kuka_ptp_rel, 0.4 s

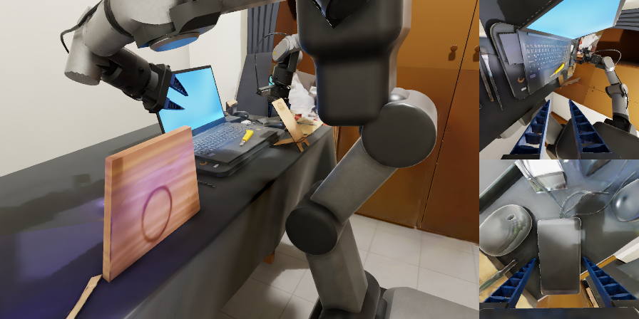R joints -59 -67 94 -40 45 -51 4, 383 -494 13, 9 14 -99, 83 -56 0, 95. L joints -55 66 -58 -72 -35 -73 -87, 378 150 216, -9 -84 -53, 8 -54 84, 35. Camera -187 821 402, 46 -80 -38, -87 -50 0

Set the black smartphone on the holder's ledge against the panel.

R: PTP_REL {A1 -0.11, A2 -0.11, A3 0.09, A4 -0.01, A5 0.12, A6 -0.09, A7 0.15}
R: GRIP(89.0)
L: GRIP(35.9)
